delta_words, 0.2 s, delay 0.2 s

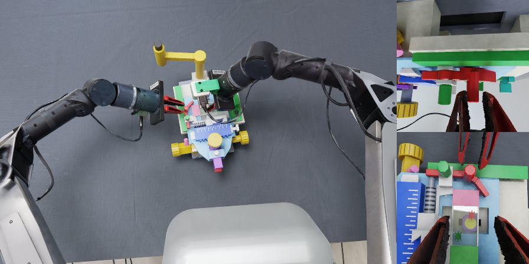R 27 887 326, -50 86 -10, -21 -1 98, 39. L -48 899 313, 79 61 3, -5 1 100, 18. Camera 1035, 0 97 26, 100 0 0

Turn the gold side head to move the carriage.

R right 0 close 1 L left 18 up 17 tipaway 0 close 1
